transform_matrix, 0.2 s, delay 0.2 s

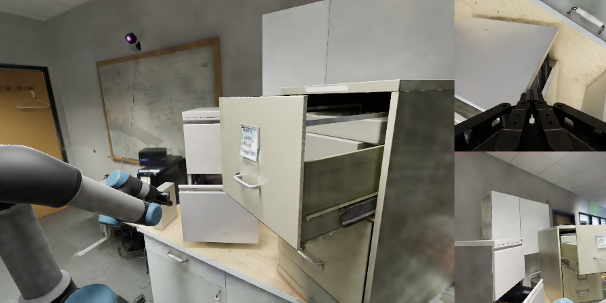R 459 191 279, 76 -8 -65, -27 86 -42, 1. Camera -200 -565 749, 82 52 -24, 53 -85 -4
matrix: -0.594 -0.272 0.757 0.459 -0.497 0.864 -0.079 0.191 -0.632 -0.423 -0.649 0.279; gripper: 0.001

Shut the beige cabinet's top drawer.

matrix: -0.664 -0.295 0.688 0.409 -0.627 0.721 -0.296 0.051 -0.408 -0.628 -0.663 0.348; gripper: 0.000
